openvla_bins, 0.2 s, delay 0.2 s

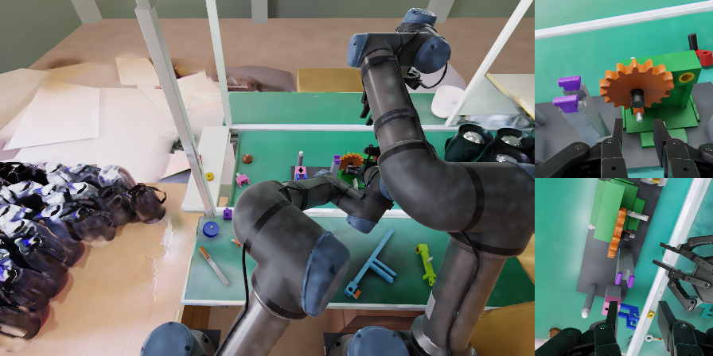R 336 -201 896, -17 68 72, 24 73 -63, 36. L 339 -32 998, 1 -18 98, 99 16 2, 28. Camera 914, -1 -65 -76

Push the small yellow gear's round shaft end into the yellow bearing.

128 128 128 128 128 128 105 120 147 132 109 125 106 82
